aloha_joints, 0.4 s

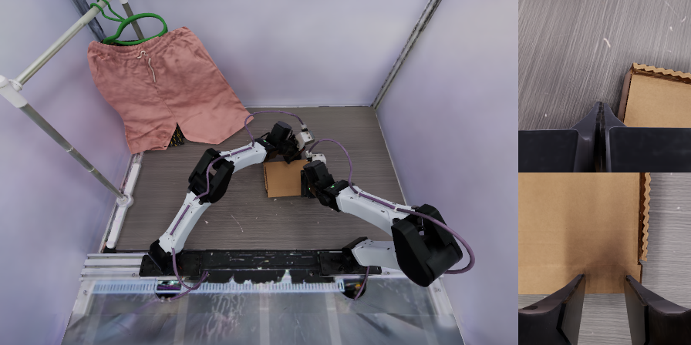R joints 29 75 32 -11 16 20, 269 -193 49, 64 4 -77, 6 -100 0, 35. L joints -43 146 114 -5 26 20, 431 -176 29, 23 -80 -55, -96 -27 -2, 0. Camera -116 -7 855, 49 1 -87, -1 -100 -1
[-0.742, 2.552, 1.991, -0.093, 0.451, 0.346, 0.00, 0.510, 1.308, 0.564, -0.192, 0.285, 0.355, 0.39]

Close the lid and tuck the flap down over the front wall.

[-0.737, 2.549, 1.967, -0.056, 0.511, 0.344, 0.00, 0.507, 1.309, 0.556, -0.192, 0.272, 0.350, 0.40]
